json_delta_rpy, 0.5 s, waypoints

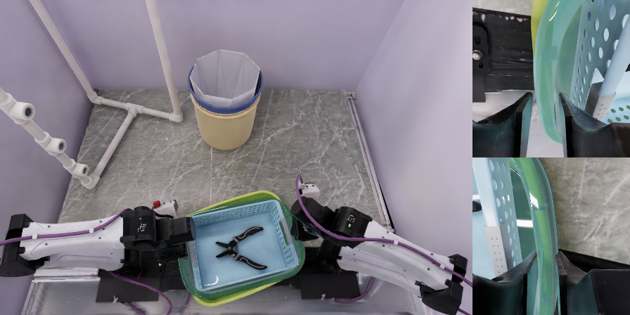R 81 -203 85, 42 22 -88, 18 -97 -15, 19. L 8 148 95, 14 -16 -98, 20 -96 19, 28. Camera -170 16 954, 51 -4 -86, -2 -100 3

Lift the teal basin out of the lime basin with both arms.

{"right": {"grip": 0.00}, "left": {"position": {"x": 0.0, "y": 0.4, "z": -7.4}, "rotation": {"roll": 0.4, "pitch": -0.1, "yaw": 0.8}, "grip": 0.29}}
